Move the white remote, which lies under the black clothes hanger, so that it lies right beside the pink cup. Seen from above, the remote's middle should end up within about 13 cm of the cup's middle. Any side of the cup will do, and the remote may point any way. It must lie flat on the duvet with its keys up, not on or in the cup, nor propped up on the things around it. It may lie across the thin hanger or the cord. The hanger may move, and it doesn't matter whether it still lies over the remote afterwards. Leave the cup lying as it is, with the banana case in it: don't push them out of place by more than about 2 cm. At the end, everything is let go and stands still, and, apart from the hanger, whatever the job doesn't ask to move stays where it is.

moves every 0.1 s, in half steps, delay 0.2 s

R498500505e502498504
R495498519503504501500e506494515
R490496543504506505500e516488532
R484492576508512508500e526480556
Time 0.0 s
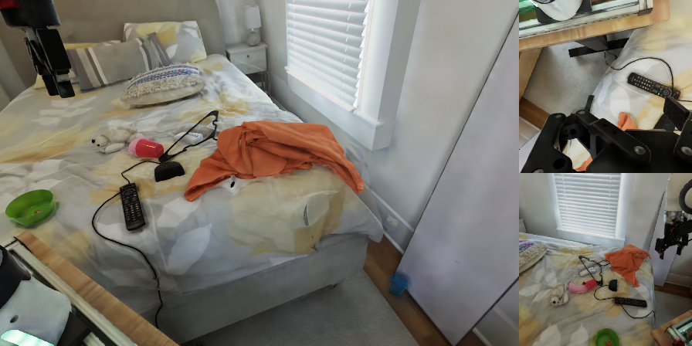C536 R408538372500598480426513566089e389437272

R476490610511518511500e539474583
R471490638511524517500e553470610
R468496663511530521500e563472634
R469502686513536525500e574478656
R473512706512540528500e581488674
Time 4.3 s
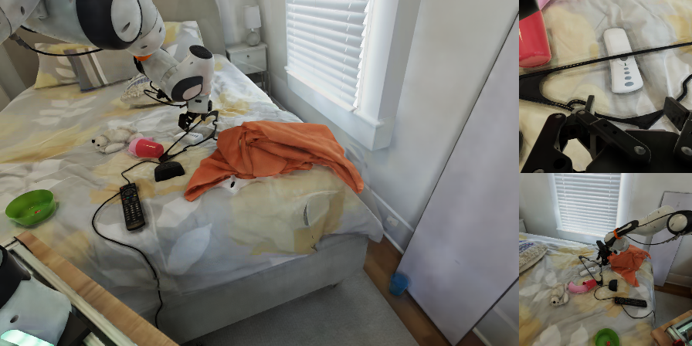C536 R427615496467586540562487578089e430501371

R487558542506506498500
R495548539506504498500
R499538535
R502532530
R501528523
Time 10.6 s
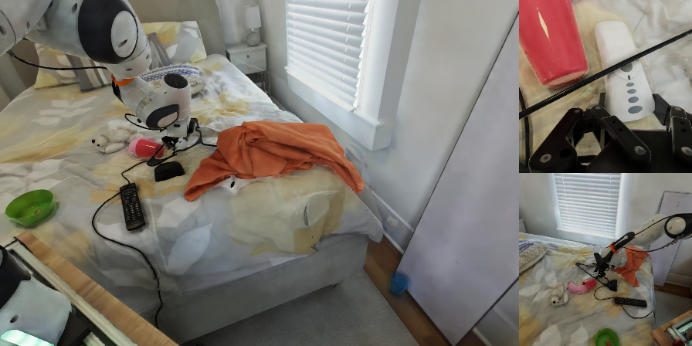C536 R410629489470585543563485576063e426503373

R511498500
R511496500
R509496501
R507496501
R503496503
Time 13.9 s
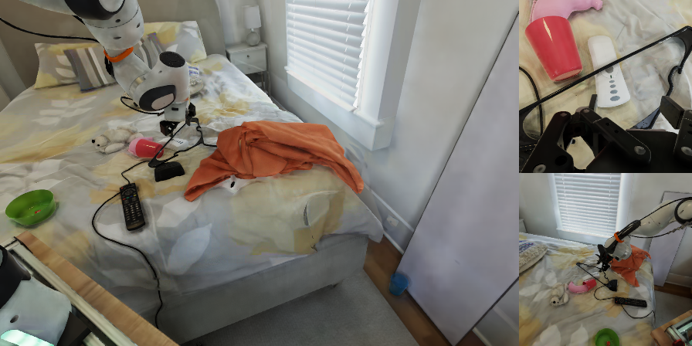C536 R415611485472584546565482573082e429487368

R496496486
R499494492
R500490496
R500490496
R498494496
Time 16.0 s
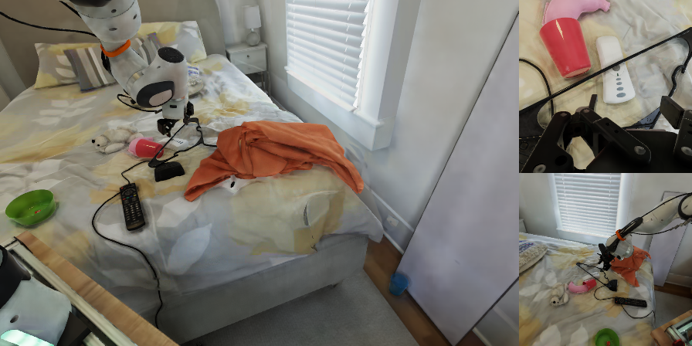C536 R414609482471585544564483575082e429483367

done
